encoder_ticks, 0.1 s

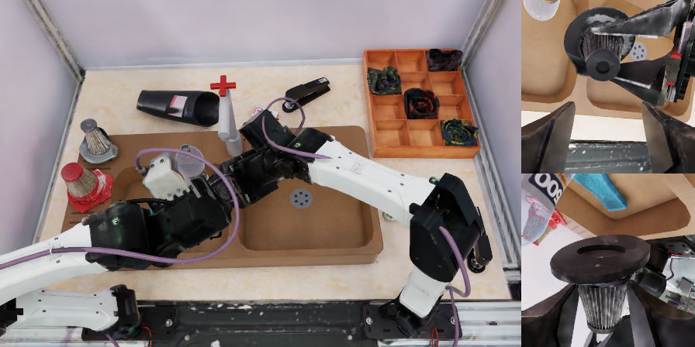R joints 50 97 81 -39 -18 108, 227 88 196, 10 62 -78, -77 -44 -46, 46. L joints -72 61 65 -62 -43 -83, 162 98 241, 77 -16 -62, 18 -87 46, 63. Camera -167 -31 964, 49 4 -87, 0 -100 -5
2613,3157,2970,1608,1843,3274,46,1227,2740,2785,1342,1556,1106,63

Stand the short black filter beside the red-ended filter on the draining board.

2612,3162,2975,1604,1844,3269,1,1297,2752,2764,1417,1566,1174,63
